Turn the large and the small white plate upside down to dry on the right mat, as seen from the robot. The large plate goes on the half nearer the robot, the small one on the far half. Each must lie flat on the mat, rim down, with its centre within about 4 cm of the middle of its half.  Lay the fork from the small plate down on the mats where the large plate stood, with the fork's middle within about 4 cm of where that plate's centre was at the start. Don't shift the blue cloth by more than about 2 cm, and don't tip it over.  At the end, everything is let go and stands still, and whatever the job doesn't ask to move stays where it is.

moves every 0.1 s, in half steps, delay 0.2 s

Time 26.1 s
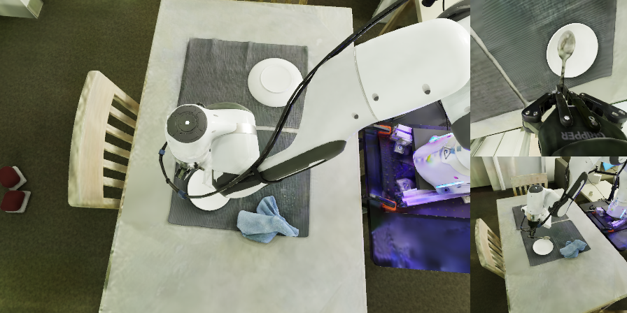C573 R472691308488599506450499413012e586573306

R658518611501544497490
R640528594499540498490
R607538563499532498490
R580544540499526498490
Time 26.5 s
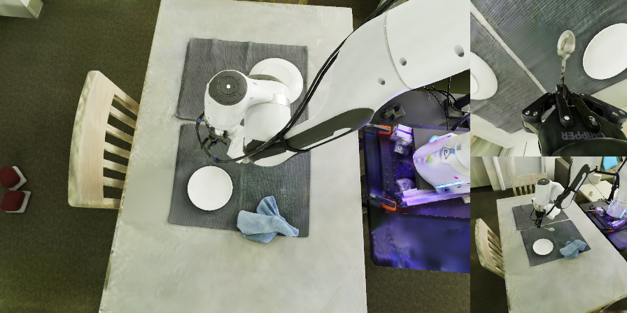C573 R491695327490599509433500426012e593563310

R553544517500518500490
R531542502500512500490
R518542497500506500490
R510542498
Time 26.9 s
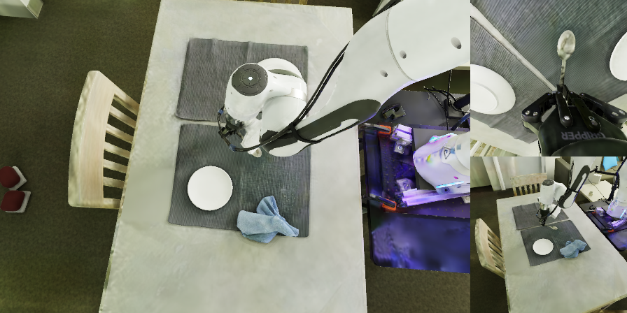C573 R500701333492599509426500432012e594562312

R508532499
R504520500
R503510501
hold
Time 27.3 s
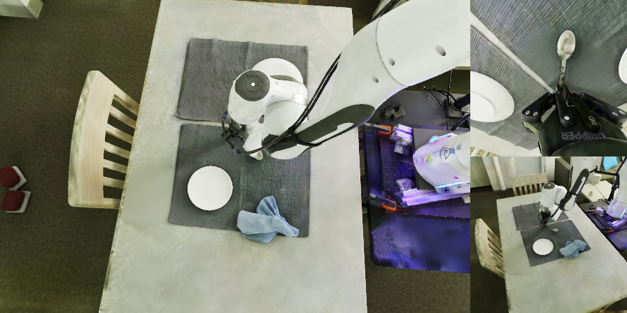C573 R501706332492599509426500433012e592564312

hold
hold
R503502501503504501518
R503502501503502501518
R502502499500502500518
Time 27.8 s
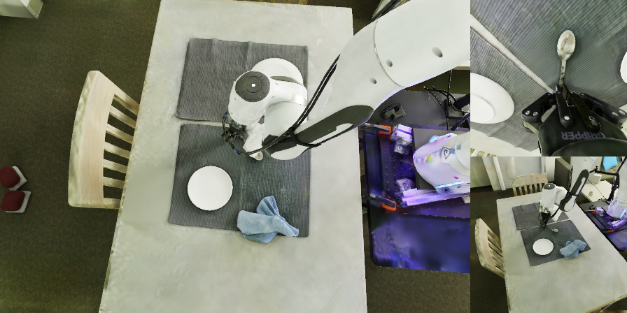C573 R501706333492599509425500433012e592564312

R504502498500500500510
R504484498
R501468497
R492438486493492505500
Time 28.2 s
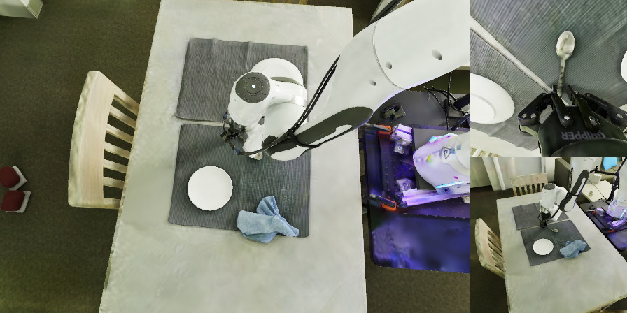C573 R501706333492599510425500434030e592564311

R485412474486486513500
R476408460471472519500
R475416452461462525500
R479436457455456528500
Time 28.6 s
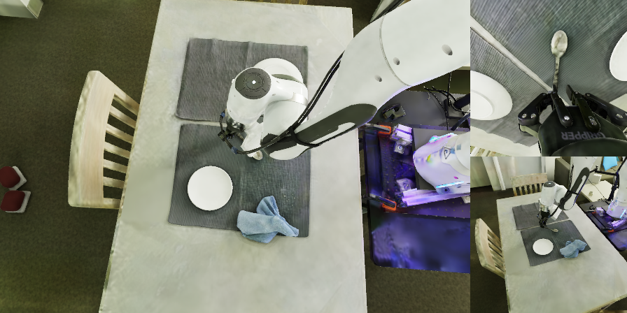C573 R496698328485599501429490430030e595562316

R480454463455454528500
R476470460452450529500
R467482453447446529500
R459494446440442528500
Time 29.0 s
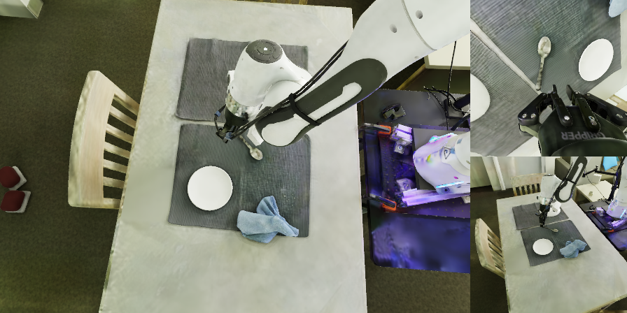C573 R493692323476594478444468424030e599561327

R446500445433440526500
R438502451432444525500
R434504457433448522500
R436506468439456520500
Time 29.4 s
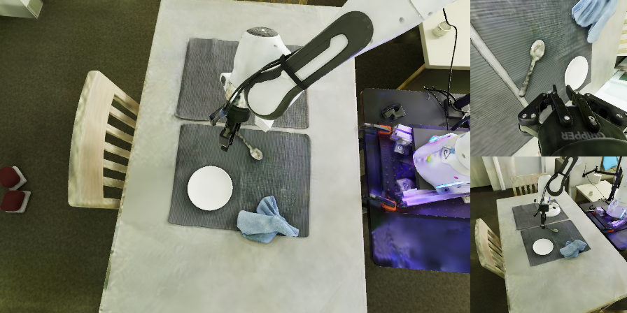C573 R492694314479582446469442425030e600571343

R441506475447462518500
R451504486459470515500
R460502498467476514500
R468494507481482510500
